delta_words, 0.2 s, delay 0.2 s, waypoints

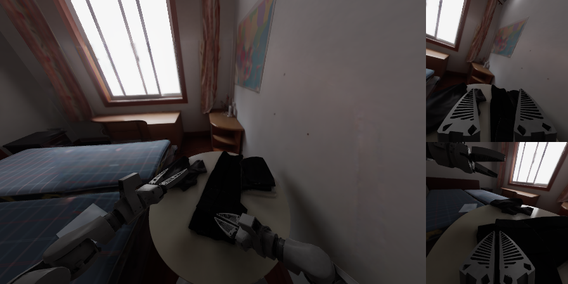R 12 579 268, -72 42 55, 57 -9 82, 10. L -179 407 390, 46 14 87, 84 -37 -39, 119. Base. Camera 668, -1 54 84, 100 2 0

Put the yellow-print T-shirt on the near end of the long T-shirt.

R left 3 down 31 near 69 tipnear 1 ccw 4 tipright 1 close 10 L right 0 tipaway 0 B499500500
